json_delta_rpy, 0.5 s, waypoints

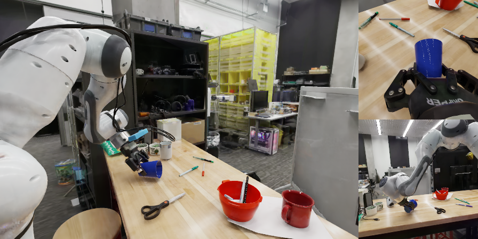R 549 157 38, 20 -63 -75, -94 -33 3, 70. Camera -54 -407 446, 82 53 -20, 54 -84 -1

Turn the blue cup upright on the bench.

{"arm": {"position": {"x": 7.5, "y": 2.9, "z": -16.4}, "rotation": {"roll": 0.9, "pitch": -1.5, "yaw": 0.1}, "grip": 1.00}}
